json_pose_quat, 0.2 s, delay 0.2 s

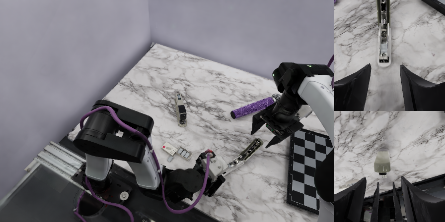R 345 -107 129, -2 -2 -100, -51 -86 3, 56. L 203 -22 52, 83 -51 -24, -53 -85 0, 48. Camera -111 -6 726, 54 29 -79, 47 -88 -1
{"right": {"position": [0.345, -0.107, 0.129], "rotation": [0.011, 0.964, -0.267, -0.007], "gripper": 0.056}, "left": {"position": [0.203, -0.022, 0.052], "rotation": [0.169, 0.756, -0.215, 0.594], "gripper": 0.048}}

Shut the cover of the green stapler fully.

{"left": {"position": [0.204, -0.021, 0.041], "rotation": [0.161, 0.750, -0.216, 0.603]}}
